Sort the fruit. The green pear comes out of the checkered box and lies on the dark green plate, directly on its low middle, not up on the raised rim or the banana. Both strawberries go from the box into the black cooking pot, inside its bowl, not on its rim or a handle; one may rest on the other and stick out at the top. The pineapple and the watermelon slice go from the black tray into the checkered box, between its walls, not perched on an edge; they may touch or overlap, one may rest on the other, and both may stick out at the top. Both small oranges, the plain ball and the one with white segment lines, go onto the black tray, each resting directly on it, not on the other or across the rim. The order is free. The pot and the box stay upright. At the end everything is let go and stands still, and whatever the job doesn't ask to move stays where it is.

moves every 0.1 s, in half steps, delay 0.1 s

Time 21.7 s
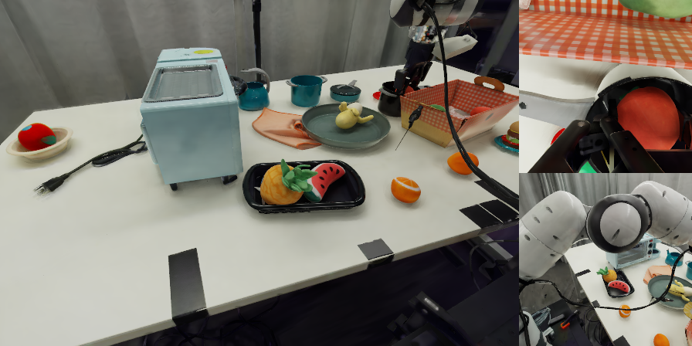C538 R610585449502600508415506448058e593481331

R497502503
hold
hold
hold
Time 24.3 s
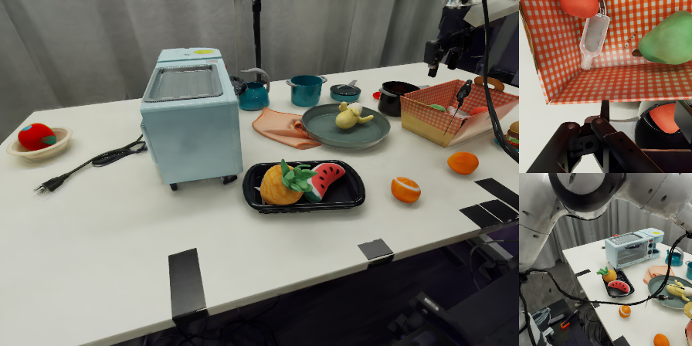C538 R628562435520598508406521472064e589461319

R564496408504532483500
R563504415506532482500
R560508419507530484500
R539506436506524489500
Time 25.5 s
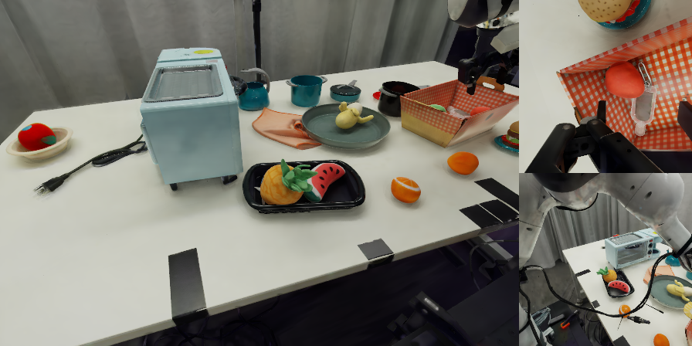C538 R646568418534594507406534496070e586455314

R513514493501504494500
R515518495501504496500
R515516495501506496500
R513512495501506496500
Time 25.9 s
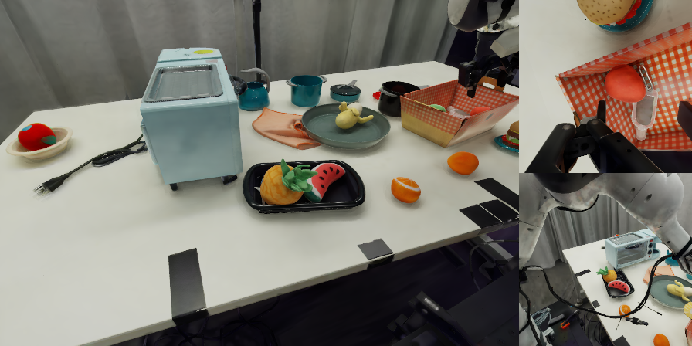C538 R647570418535593507406535496070e586455315

R509508496501504496500
R505504497
R505504497
R505502497
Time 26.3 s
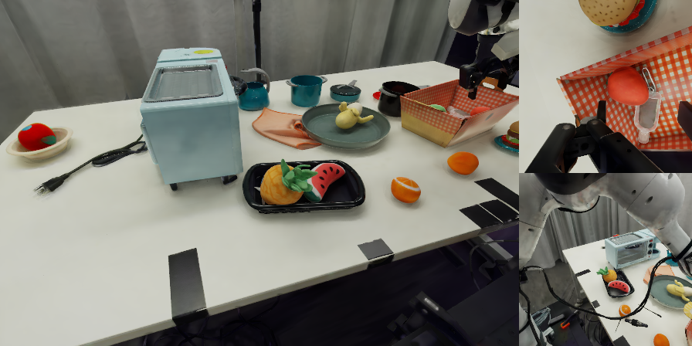C538 R648571418535593507407536497070e586456315

R505502497
R503502497
R503502497
hold
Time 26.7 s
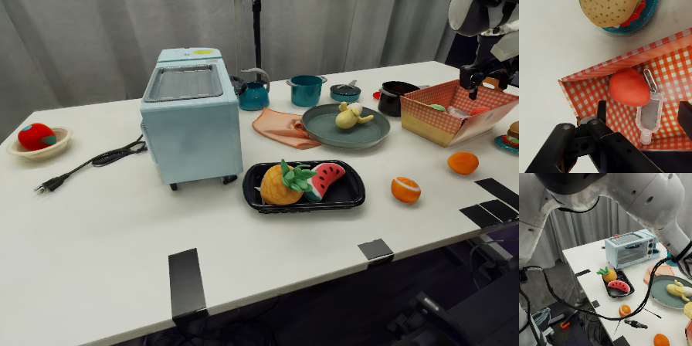C538 R648571417536593507407536498070e586456315

hold
hold
hold
hold
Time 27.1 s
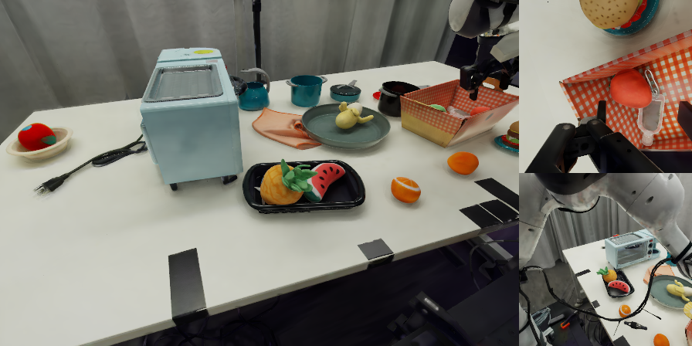C538 R649572417537593507407537498070e587457316

R502512502
R508522500
R517546502500498500500
R528568504500496498500
R530576506
R532578507
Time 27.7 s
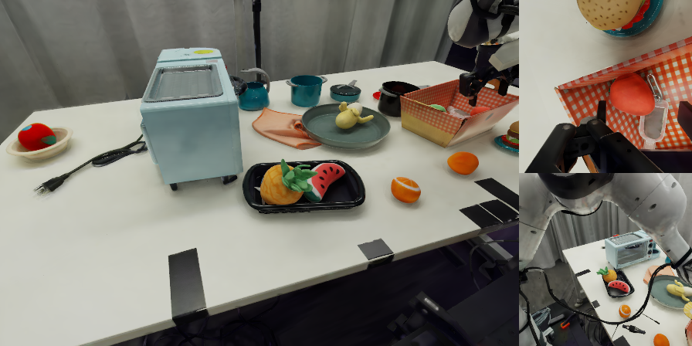C538 R651579417538592507408538498070e587459318

R527568510
R524556515
R518542518
R514534519
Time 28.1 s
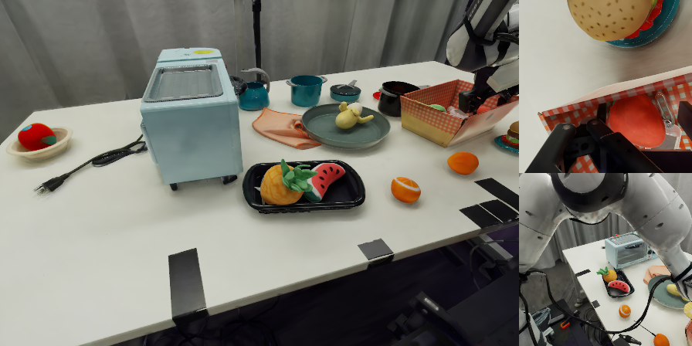C538 R655588416539592507408539497070e589465322

R510524518
R507518515
R505512513
R503508512
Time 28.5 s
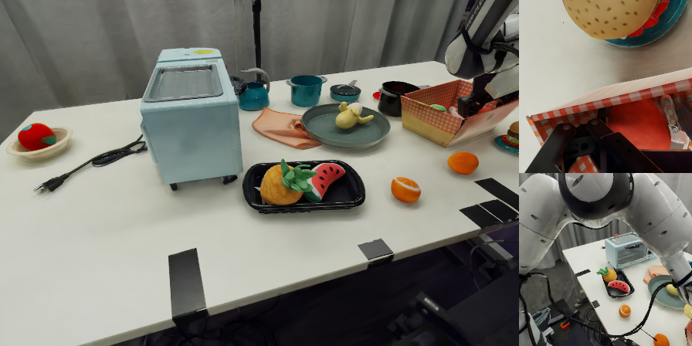C538 R656591417539592507408539497070e590467324

R503504512
R503502512
R502500510501498504460
R502498510499496504460
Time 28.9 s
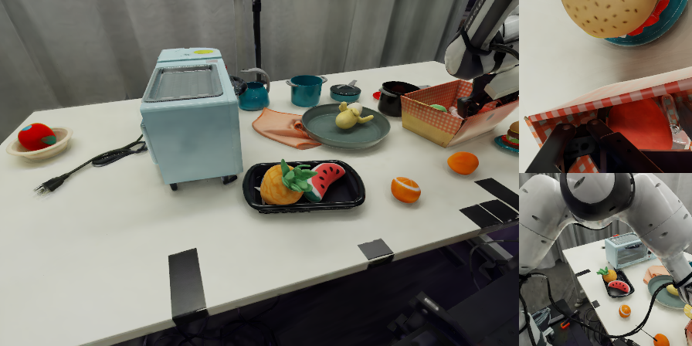C538 R657592418538592507408539498067e590468324

R501496506498496502460
R499492504498498502460
R496494501498498502460
R494492501498498502460
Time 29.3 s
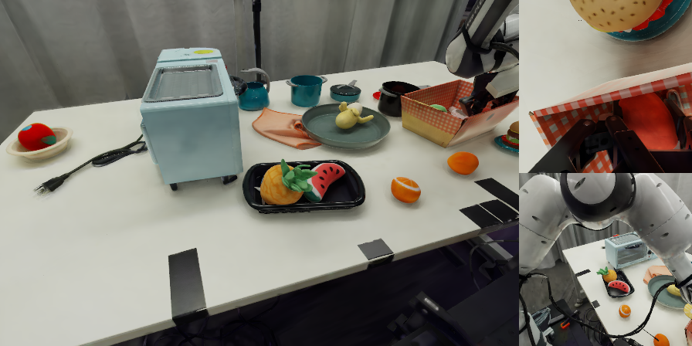C538 R657591419538592508408538498044e591468324

R489482496498498502460
R484472493498498502460
R471448490
R460424484
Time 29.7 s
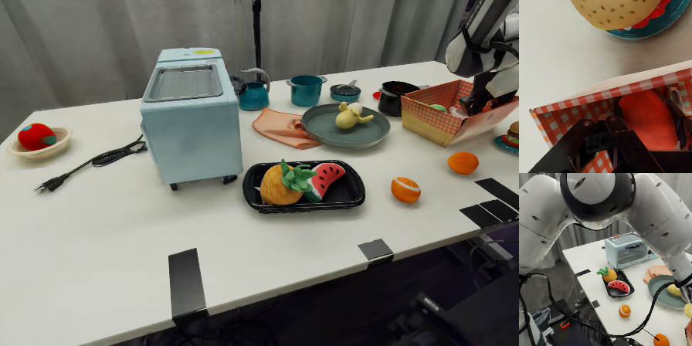C538 R657590419538592508408538498044e590467324

R458414478
R461414470
R472436465494500501490
R484460465494500501490
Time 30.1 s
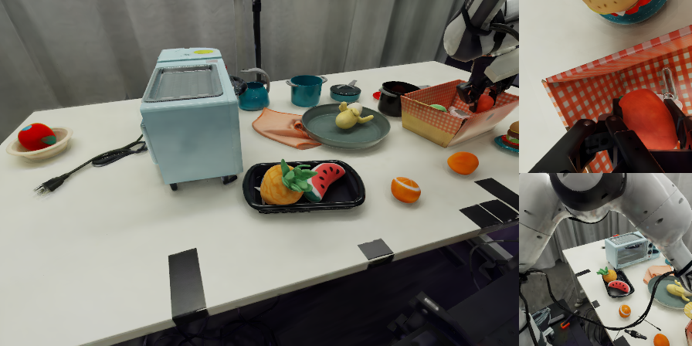C538 R652581421538592510408538497044e588463321

R492478465494502499490
R497488468494502499490
R497490470494502499490
R496488472
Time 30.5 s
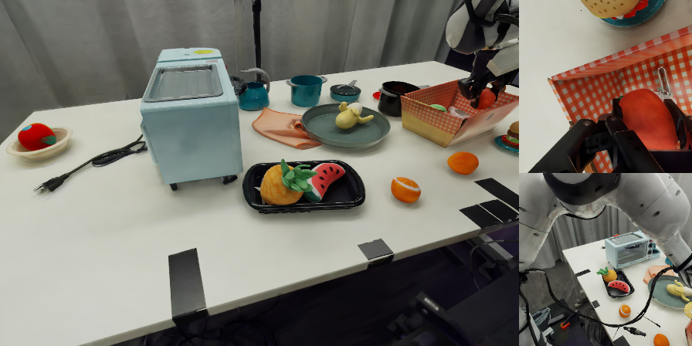C538 R651579419537592509407538497044e588460319

R493486479
R493488485
R494492491
R499496496
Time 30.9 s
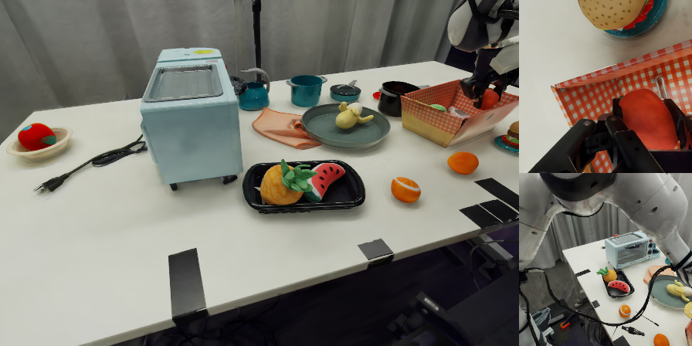C538 R650577417537593507407538496044e587459317

hold
R502504502
R503504503
R501504504
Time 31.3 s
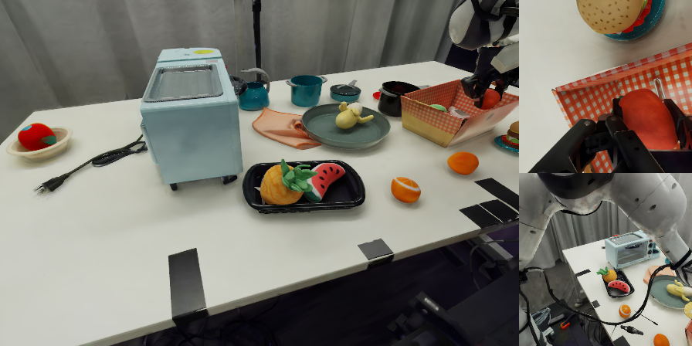C538 R650577416537593507407537497044e587458317

R501502506
R501502506
R501502506
R501502506
R501502506
R497492505
R491482506
R474462512498494502490
R457444518497488505490
R440436525494480510490
R429436532493474514490
